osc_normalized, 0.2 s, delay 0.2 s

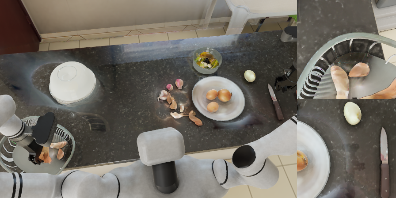R 273 -478 163, 0 -1 -100, -12 -99 1, 20. L 183 408 59, 0 0 -100, -98 22 0, 53. Camera -137 69 883, 52 -7 -85, -13 -99 0

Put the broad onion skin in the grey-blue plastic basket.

[0.000, 0.000, 0.000, 0.000, 0.000, 0.000, 0.35, -0.001, -0.002, -0.057, 0.000, 0.000, 0.000, 0.59]
